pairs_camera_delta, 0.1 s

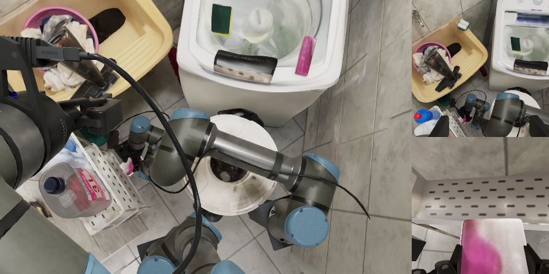R -358 135 1561, -32 62 72, -65 -70 31, 66. L -178 -52 455, 1 -34 94, 100 4 0, 87. Camera 1970, 0 -16 -99

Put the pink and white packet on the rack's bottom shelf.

R: position x=-47 y=+25 z=+17 rotation rx=+1.4 ry=-8.6 rz=+4.6 grip=-40 | L: position x=+0 y=+0 z=+0 rotation rx=+0.0 ry=+0.0 rz=+0.1
